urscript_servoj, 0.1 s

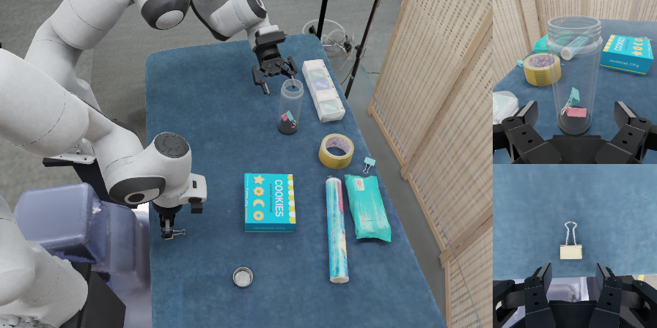R joints 35 -3 -5 -164 8 150 -27, 264 -87 68, -20 -3 -98, 9 -100 1, 50. L joints 0 47 36 -102 -85 85 101, 607 353 116, 29 -86 -42, -95 -31 -1, 85. Camera 454 -563 999, 3 58 -82, 100 -4 0
servoj([0.6040, -0.0519, -0.0839, -2.8569, 0.1362, 2.6130, -0.4674]) # right
rq_move(104) # right
servoj([-0.0077, 0.8165, 0.6331, -1.7737, -1.4809, 1.4841, 1.7682]) # left
rq_move(0) # left

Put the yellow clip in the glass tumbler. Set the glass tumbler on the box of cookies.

servoj([0.6063, -0.0289, -0.0878, -2.8427, 0.1642, 2.6345, -0.5082]) # right
rq_move(105) # right
servoj([0.0043, 0.8428, 0.6329, -1.7411, -1.4848, 1.4587, 1.7568]) # left
